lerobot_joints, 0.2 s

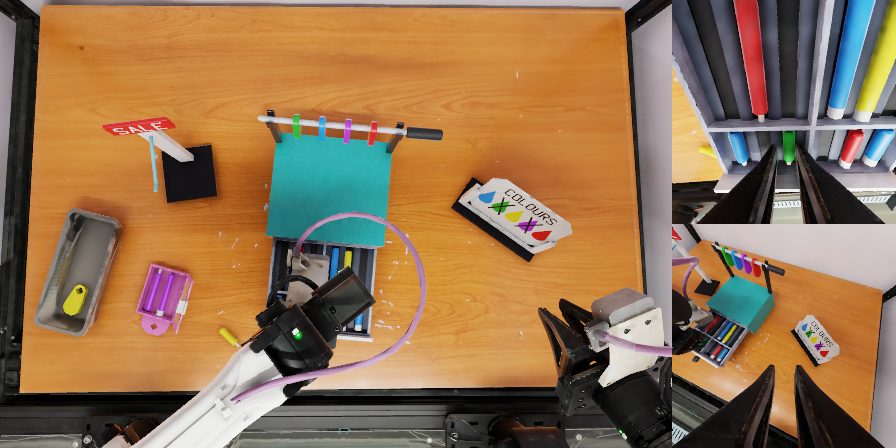R joints 1 51 66 -63 -14 -14, 235 -262 281, 65 25 -72, 35 -94 0, 18. L joints -54 108 78 -60 0 -47, 207 34 68, -1 0 -100, -9 -100 0, 18. Camera 298 -3 755, 8 -2 -100, 0 -100 2
{"right_j1.pos": 0.7, "right_j2.pos": 51.0, "right_j3.pos": 66.2, "right_j4.pos": -62.7, "right_j5.pos": -13.6, "right_j6.pos": -14.3, "right_grip.pos": 20, "left_j1.pos": -53.5, "left_j2.pos": 108.0, "left_j3.pos": 77.8, "left_j4.pos": -60.5, "left_j5.pos": 0.0, "left_j6.pos": -47.3, "left_grip.pos": 20}

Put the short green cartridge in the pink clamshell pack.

{"right_j1.pos": 0.7, "right_j2.pos": 51.0, "right_j3.pos": 66.2, "right_j4.pos": -62.7, "right_j5.pos": -13.6, "right_j6.pos": -14.3, "right_grip.pos": 20, "left_j1.pos": -53.8, "left_j2.pos": 108.4, "left_j3.pos": 77.1, "left_j4.pos": -59.2, "left_j5.pos": -0.4, "left_j6.pos": -47.5, "left_grip.pos": 14}
